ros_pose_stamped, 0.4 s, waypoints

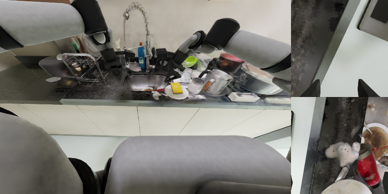R 459 -46 225, 13 45 -88, 97 14 22, 89. L 441 199 225, 6 -12 -99, -92 -38 0, 36. Base. Camera 64 58 461, 69 0 -72, -1 -100 0
right_pose: {position: {x: 0.4587, y: -0.0460, z: 0.2251}, orientation: {x: -0.618, y: -0.747, z: -0.225, w: 0.096}}
right_gripper: {position: 0.0893}
left_pose: {position: {x: 0.4407, y: 0.1990, z: 0.2253}, orientation: {x: 0.829, y: -0.555, z: 0.057, w: 0.036}}
left_gripper: {position: 0.0363}
base: {forward: 0.0000, left: 0.0000, turn_left: 0.000}

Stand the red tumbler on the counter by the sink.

right_pose: {position: {x: 0.4590, y: -0.0461, z: 0.2251}, orientation: {x: -0.618, y: -0.747, z: -0.225, w: 0.096}}
left_pose: {position: {x: 0.4406, y: 0.1991, z: 0.2251}, orientation: {x: 0.829, y: -0.555, z: 0.057, w: 0.035}}
left_gripper: {position: 0.0361}
base: {forward: 0.0196, left: -0.0032, turn_left: 0.000}
